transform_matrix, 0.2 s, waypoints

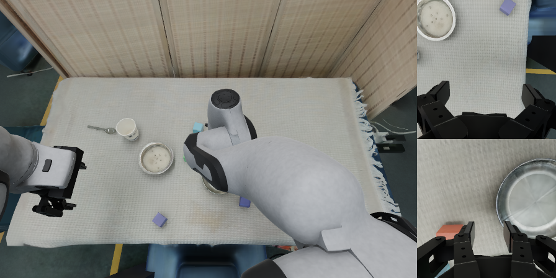R 544 -92 81, -1 -1 -100, -98 19 1, 36. L 332 256 319, 2 -1 -100, -100 -2 -2, 85. Camera 240 -74 858, 40 3 -91, 7 -100 0
right matrix: -0.186 -0.983 -0.011 0.544 -0.983 0.186 -0.008 -0.092 0.010 0.009 -1.000 0.081; gripper: 0.036
left matrix: 0.022 -1.000 0.020 0.332 -1.000 -0.023 -0.013 0.256 0.014 -0.020 -1.000 0.319; gripper: 0.085

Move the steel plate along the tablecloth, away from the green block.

right matrix: -0.187 -0.982 0.002 0.529 -0.982 0.187 0.001 -0.103 -0.001 -0.002 -1.000 0.081
